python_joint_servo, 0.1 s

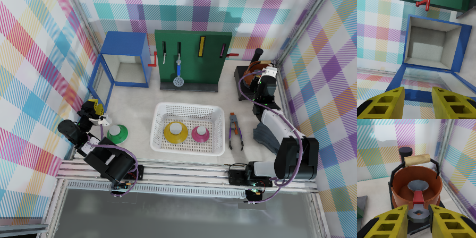R joints 3 78 46 13 18 4, 426 -340 226, 91 -28 -31, -28 -96 4, 24. L joints 58 62 14 49 74 80, 256 413 213, 96 -27 0, -4 -16 -99, 32. Camera -182 30 944, 46 2 -89, 5 -100 0
right.servo_j([0.048, 1.356, 0.801, 0.230, 0.313, 0.075])
right.gripper.move(0.024)
left.servo_j([1.017, 1.085, 0.246, 0.854, 1.289, 1.394])
left.gripper.move(0.032)

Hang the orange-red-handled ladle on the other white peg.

right.servo_j([0.068, 1.272, 0.897, 0.016, 0.338, 0.066])
right.gripper.move(0.000)
left.servo_j([0.795, 0.769, 0.223, 0.374, 1.179, 1.190])
